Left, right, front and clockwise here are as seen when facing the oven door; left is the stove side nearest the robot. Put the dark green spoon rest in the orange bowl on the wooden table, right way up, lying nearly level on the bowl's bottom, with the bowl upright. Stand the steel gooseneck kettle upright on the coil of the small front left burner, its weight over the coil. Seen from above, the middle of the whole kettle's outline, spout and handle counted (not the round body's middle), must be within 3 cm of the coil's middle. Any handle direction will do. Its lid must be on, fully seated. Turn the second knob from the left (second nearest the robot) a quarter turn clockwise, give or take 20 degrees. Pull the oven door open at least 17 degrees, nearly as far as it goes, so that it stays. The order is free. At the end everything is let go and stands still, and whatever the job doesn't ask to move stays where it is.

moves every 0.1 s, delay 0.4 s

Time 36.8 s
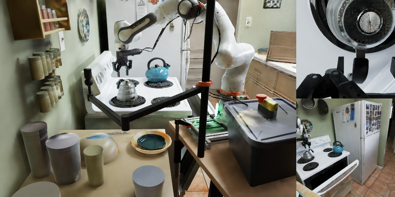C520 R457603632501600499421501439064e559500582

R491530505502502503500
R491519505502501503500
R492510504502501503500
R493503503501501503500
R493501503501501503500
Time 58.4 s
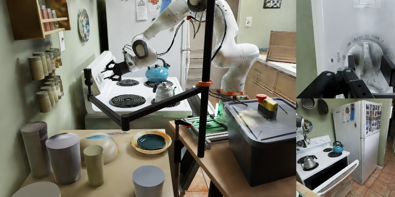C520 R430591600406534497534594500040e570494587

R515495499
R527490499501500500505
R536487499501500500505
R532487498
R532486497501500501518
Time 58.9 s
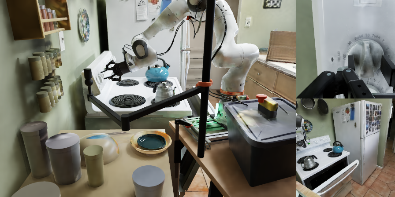C520 R430591600406534497534594501040e571494586

R529486495500499502518
R528487495500499502515
R526488496500499502506
R523489496
R518490496
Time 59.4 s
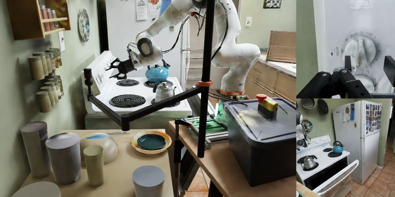C520 R438589601407536497536593501052e576488584

R515491496501500502507
R514491496501500502507
R513491497501500503506
R514490497
R512490498
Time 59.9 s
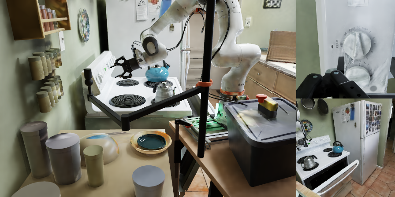C520 R445587601407536497536593501064e581484580

R510491498
R507492498
R504493498
R503494498
R503494498
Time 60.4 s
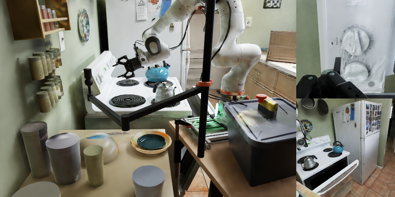C520 R448586600407536497536593501070e582481577

R503495499
R503496499
R501497499
hold
hold
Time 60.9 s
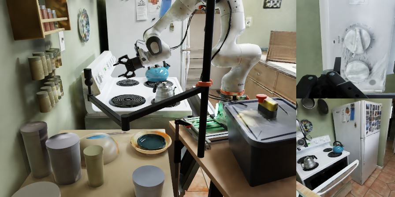C520 R449585600406534497534594502070e583480575

hold
hold
hold
hold
hold
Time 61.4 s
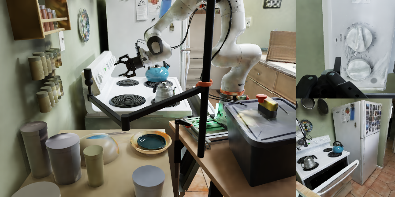C520 R450584600406534497534594502070e584479574

hold
hold
hold
hold
hold
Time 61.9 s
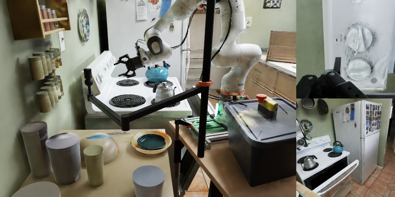C520 R450584600406534497534594502070e584479574

hold
hold
hold
hold
hold
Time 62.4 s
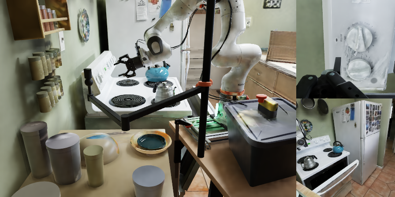C520 R450584600406534497534594502070e584479574

done
